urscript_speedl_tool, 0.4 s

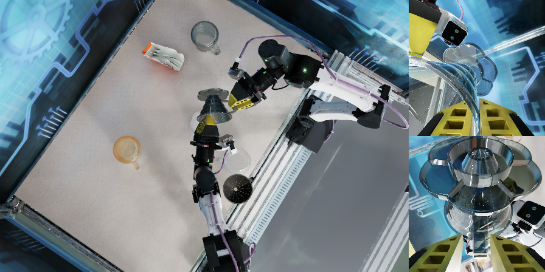R 98 1046 254, -74 24 -62, 37 92 -9, 27. L 23 1108 226, 9 -24 97, -41 87 26, 4. Camera 1394, 1 99 15, 100 -1 0

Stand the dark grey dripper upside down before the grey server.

speedl(in_tool([0.000, 0.003, 0.000, -0.01, 0.00, 0.02]), a=5) # right
rq_move(255) # right
speedl(in_tool([-0.003, -0.005, 0.000, 0.02, 0.00, -0.01]), a=5) # left
rq_move(255) # left
